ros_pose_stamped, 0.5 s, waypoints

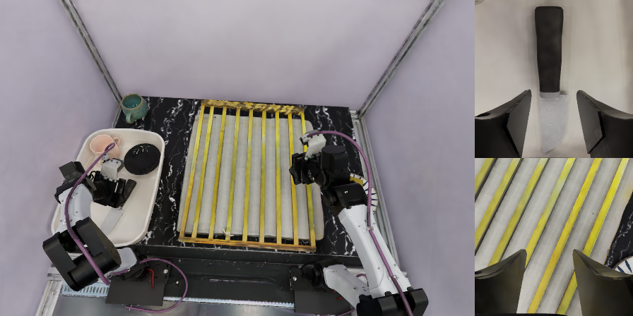R 318 -208 229, 74 32 -58, 40 -92 0, 54. L 237 434 75, 48 -14 -87, -27 -96 0, 56. Camera -88 -7 985, 49 1 -87, 5 -100 2
right_pose: {position: {x: 0.3180, y: -0.2081, z: 0.2291}, orientation: {x: -0.871, y: -0.184, z: -0.446, w: 0.092}}
right_gripper: {position: 0.0541}
left_pose: {position: {x: 0.2366, y: 0.4339, z: 0.0752}, orientation: {x: 0.957, y: -0.132, z: 0.255, w: 0.038}}
left_gripper: {position: 0.0561}

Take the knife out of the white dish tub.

right_gripper: {position: 0.0545}
left_pose: {position: {x: 0.2402, y: 0.4379, z: 0.0220}, orientation: {x: 0.956, y: -0.135, z: 0.259, w: 0.035}}
left_gripper: {position: 0.0560}
